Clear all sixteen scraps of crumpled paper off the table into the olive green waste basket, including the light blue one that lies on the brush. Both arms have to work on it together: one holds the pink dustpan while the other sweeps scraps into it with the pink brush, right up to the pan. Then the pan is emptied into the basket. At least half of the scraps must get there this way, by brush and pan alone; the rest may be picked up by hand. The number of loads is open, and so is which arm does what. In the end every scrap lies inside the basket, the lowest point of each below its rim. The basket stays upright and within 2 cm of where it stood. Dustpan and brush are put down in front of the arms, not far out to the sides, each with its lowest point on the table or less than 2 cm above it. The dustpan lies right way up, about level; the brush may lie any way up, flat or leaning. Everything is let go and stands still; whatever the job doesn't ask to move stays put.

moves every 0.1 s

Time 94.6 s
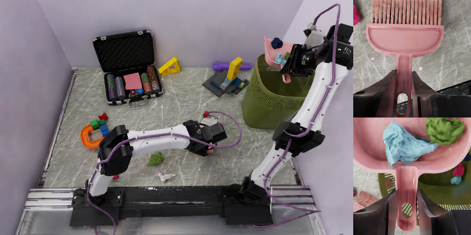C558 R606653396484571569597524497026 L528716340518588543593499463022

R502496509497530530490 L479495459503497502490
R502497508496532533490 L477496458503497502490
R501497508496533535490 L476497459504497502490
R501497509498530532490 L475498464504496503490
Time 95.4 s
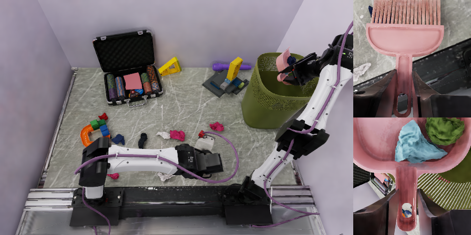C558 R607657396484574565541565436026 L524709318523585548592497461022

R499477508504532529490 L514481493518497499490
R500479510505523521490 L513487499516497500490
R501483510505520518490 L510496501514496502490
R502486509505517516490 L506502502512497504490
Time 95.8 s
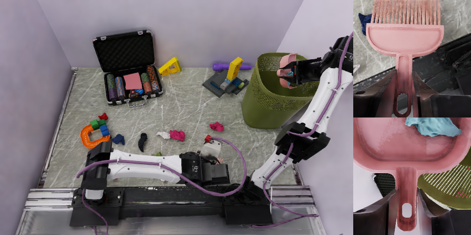C558 R606655397484573567508568427026 L530705315527578556592496461022

R503488507505516514490 L506501501512497504490
R503485506506514512490 L506500501511498503490
R502484506506511509490 L505499501510498503490
R502484506506510508490 L503500501510498503490
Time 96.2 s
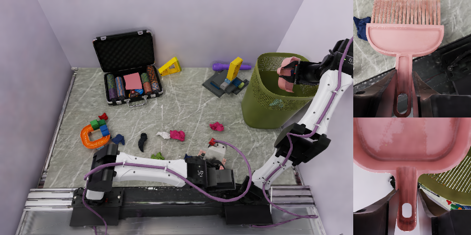C558 R607655397485573567490566426026 L534705314528576559592497461022

R502486506506509507490 L504500501510498503490
R502488505506509507490 L504501500510498503490
R502488504506507506490 L503500500509498503490
R502487504504518516490 L499500502508498503490
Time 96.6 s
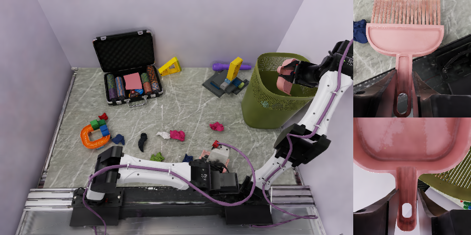C558 R607655397485573567477563426026 L537705313529574561592497460022

R502487505502528527490 L496500503507498503490
R501488505499538537490 L495500504507498503490
R502485505498543542490 L495500503507498504490
R504484507501533531490 L495500503507498504490
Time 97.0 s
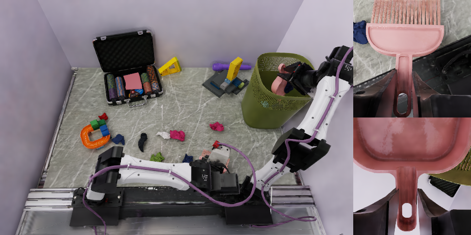C558 R606655396485573567436545437026 L537704313528573562592498461022

R504485508504521519490 L495501503506498503490
R504488508505511509490 L495501503505499503490
R503490507506505504490 L496500503503499502490
R502492506506502501490 L497501503
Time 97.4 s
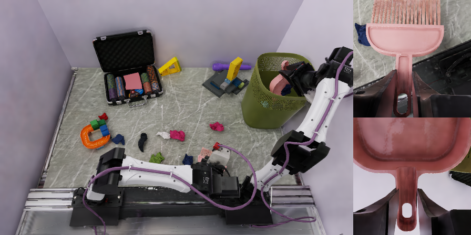C558 R607654397486572568423536447026 L536704314526571566592501462022

R501492505506501500490 L498501501
R500492504505500499490
R500491503505499498490
R500493502504499498490
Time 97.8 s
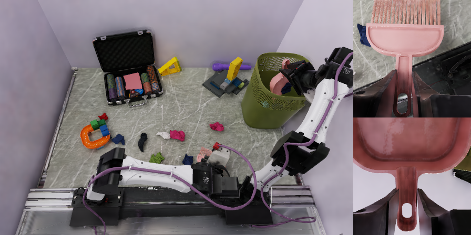C558 R608652398487569571423538449026 L536704314525570566593502462022

R500496501
hold
R499502500
R500503500
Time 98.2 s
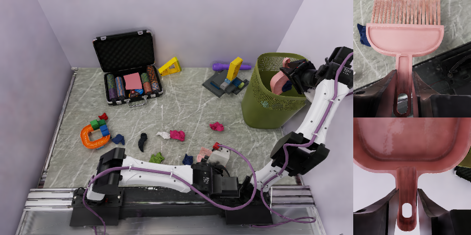C558 R608651398487567573423539450026 L536704314525570566593502462022

R500503499
R500502499
R500502499
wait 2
R500502500502485484490 L497500504499505500490
R500501500506470467490 L492499509498510501490
R500501500509456453490 L486498516496517501490
R501502501510449445490 L481490521494523501490
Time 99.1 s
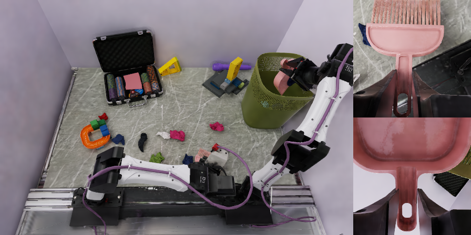C558 R607650399487567573451560437026 L532708316527573563589507455022

R501505499510446442490 L482480526494526498490
R500507497509445440490 L486477525494529497490
R500508496509444439490 L488482520494532498490
R500508496509444439490 L488487518494534500490
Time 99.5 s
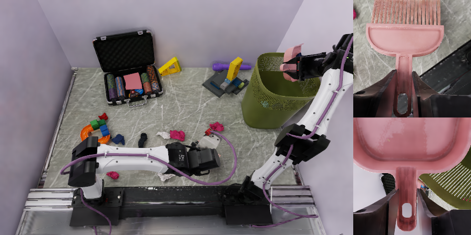C558 R607649399486566574523575438026 L525704325537577552578504438022

R499510497509443438490 L486490517495535501490
R501511497508444438490 L486490516495536501490
R493510490506454452490 L485488515495536500490
R484508482503465466490 L485487515496536500490
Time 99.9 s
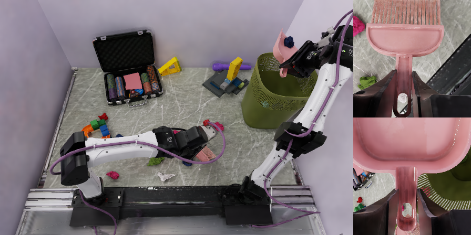C558 R605650398483566573581552472026 L519703334545582537560503420022

R474507475500473479490 L485488513496535500490
R467501468500476485490 L484489510497533500490
R468494470502480488490 L488489505497529500490
R466492470503481490490 L489485505497529499490
